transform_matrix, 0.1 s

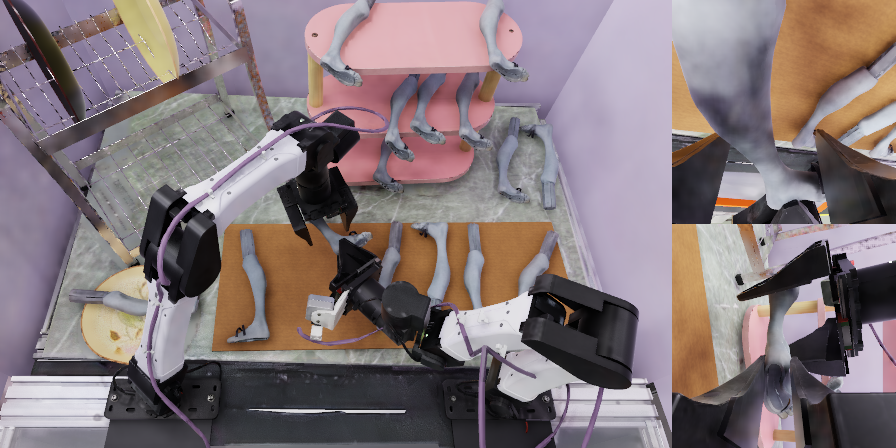R 233 -13 158, 72 69 -9, 21 -8 97, 20. L 288 14 135, 5 -10 -99, 37 -92 11, 71. Camera -184 19 944, 52 -2 -86, 0 -100 3
right matrix: -0.660 0.207 0.722 0.233 0.723 -0.084 0.685 -0.013 0.203 0.975 -0.094 0.158; gripper: 0.020
left matrix: 0.929 0.367 0.054 0.288 0.370 -0.924 -0.097 0.014 0.015 0.110 -0.994 0.135; gripper: 0.071

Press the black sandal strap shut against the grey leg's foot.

right matrix: -0.659 0.200 0.725 0.233 0.723 -0.099 0.684 -0.012 0.209 0.975 -0.079 0.161; gripper: 0.000
left matrix: 0.925 0.371 0.081 0.280 0.378 -0.920 -0.105 0.010 0.035 0.128 -0.991 0.145; gripper: 0.072
